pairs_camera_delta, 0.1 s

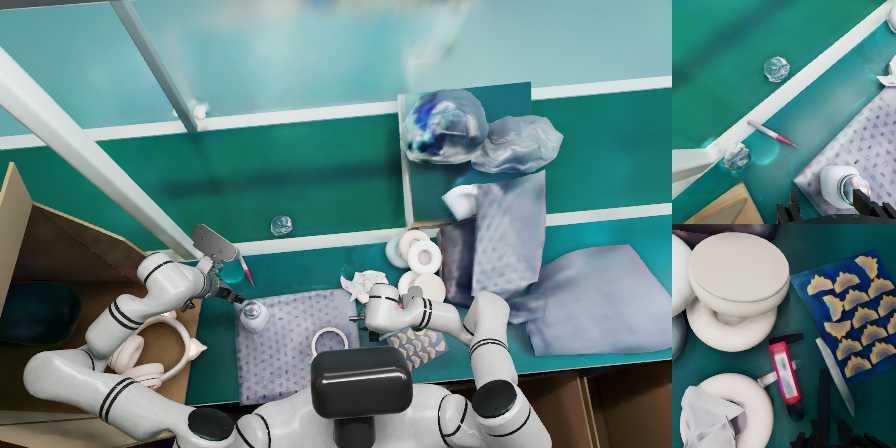R 91 262 1219, 0 34 94, 3 94 -34, 23. L -246 149 1085, 11 19 97, 82 54 -20, 60. Camera 1272, -1 -34 -94

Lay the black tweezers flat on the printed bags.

R: position x=+1 y=+3 z=+6 rotation rx=+0.0 ry=+0.1 rz=+0.0 grip=-1 | L: position x=+0 y=+0 z=+0
